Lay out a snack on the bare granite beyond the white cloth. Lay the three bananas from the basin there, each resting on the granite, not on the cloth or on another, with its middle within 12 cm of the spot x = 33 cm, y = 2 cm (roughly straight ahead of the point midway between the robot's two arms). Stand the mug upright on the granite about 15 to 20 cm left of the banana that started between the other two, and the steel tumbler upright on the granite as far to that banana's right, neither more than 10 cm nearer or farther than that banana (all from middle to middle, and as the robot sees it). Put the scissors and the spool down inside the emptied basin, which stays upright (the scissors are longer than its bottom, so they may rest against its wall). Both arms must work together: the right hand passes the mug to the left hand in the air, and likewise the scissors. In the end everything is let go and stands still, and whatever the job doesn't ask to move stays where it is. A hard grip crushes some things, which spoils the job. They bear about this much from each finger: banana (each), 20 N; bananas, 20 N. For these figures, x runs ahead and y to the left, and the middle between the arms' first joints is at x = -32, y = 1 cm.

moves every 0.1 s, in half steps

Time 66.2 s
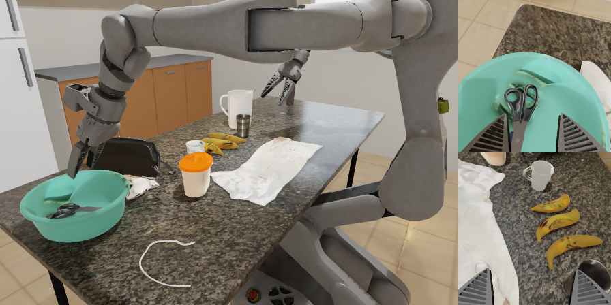C523 R542577571447580472436483575090e664531576 L401588428450586514529500596056e514490383

hold
hold
hold
hold
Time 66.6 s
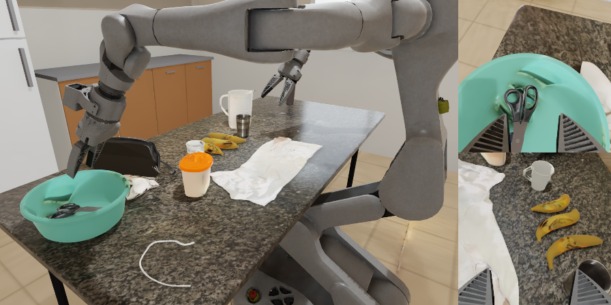C523 R542577571447580472436483575090e664531576 L401588428450586514529501596056e514490383

hold
hold
hold
hold
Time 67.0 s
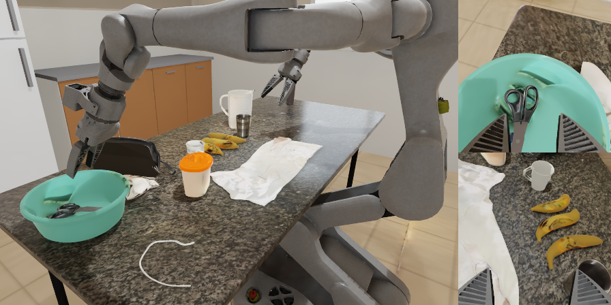C523 R542577571447580472436483575090e664531576 L401588428450586514529501596056e514490383

hold
hold
hold
hold
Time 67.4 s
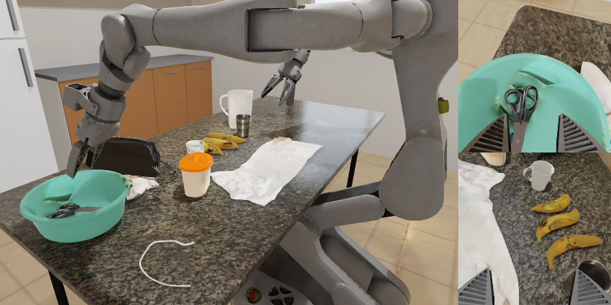C523 R542577571447580472436483575090e664531576 L401588428450585514529501596056e514490383

done
